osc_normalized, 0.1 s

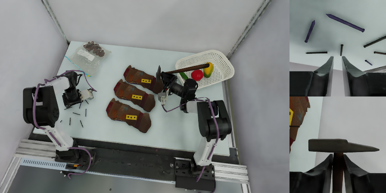R 463 -103 161, 49 87 -9, 6 7 100, 20. L 279 433 29, -6 19 -98, -88 -47 -4, 16. Camera -91 -43 955, 46 3 -89, 10 -99 2

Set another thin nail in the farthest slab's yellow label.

[0.000, 0.000, 0.000, 0.000, 0.000, 0.000, 1.00, -0.002, -0.001, -0.010, -0.002, 0.006, 0.000, 0.62]
